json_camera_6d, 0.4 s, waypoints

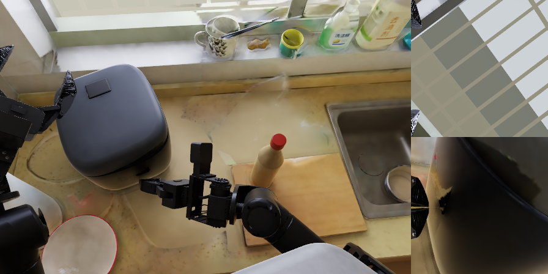R -168 121 780, -78 -9 62, 63 2 78, 0. L -311 -155 560, 14 -91 39, 79 35 51, 92. Camera 821, 0 -48 -88
{"right": {"position": [-0.168, 0.121, 0.780], "rotation": [0.083, -0.996, -0.043, 0.626, 0.019, 0.780], "gripper": 0.000}, "left": {"position": [-0.311, -0.155, 0.560], "rotation": [0.599, -0.239, -0.764, 0.788, 0.345, 0.510], "gripper": 0.092}}

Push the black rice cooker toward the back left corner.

{"right": {"position": [-0.178, 0.110, 0.782], "rotation": [0.110, -0.993, -0.047, 0.611, 0.030, 0.791], "gripper": 0.000}, "left": {"position": [-0.311, -0.155, 0.559], "rotation": [0.600, -0.239, -0.764, 0.788, 0.346, 0.510], "gripper": 0.092}}
